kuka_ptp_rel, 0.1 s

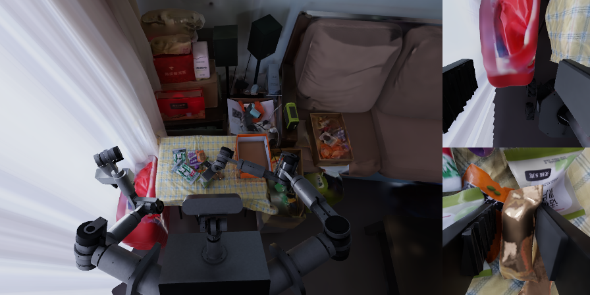R joints 7 82 29 -56 40 72 23, 468 27 25, 32 19 -93, 68 -73 9, 36. L joints 0 93 -116 -106 41 148 25, 354 443 148, 2 0 -100, -2 -100 -1, 72. Camera -88 -15 1307, 48 -2 -88, -4 -100 0

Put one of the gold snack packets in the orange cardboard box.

R: PTP_REL {A1 0.05, A2 0.02, A3 0.22, A4 0.36, A5 0.36, A6 0.00, A7 -0.46}
R: GRIP(24.0)
